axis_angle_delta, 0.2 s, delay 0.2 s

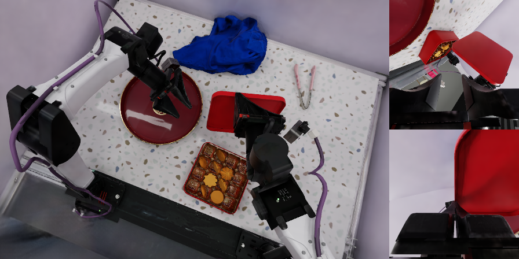R 363 -41 277, 92 26 -28, -28 -5 -96, 2. L 318 102 176, -13 -79 -60, 57 -55 61, 49. Camera 153 0 757, 20 8 -98, 35 -94 0

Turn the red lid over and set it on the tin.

right position: 1.0 4.6 2.8; rotation: 0.58 -0.52 -0.63 27.1; gripper: 0.0
left position: 3.3 2.8 1.8; rotation: -0.21 0.80 0.57 33.7; gripper: 4.9
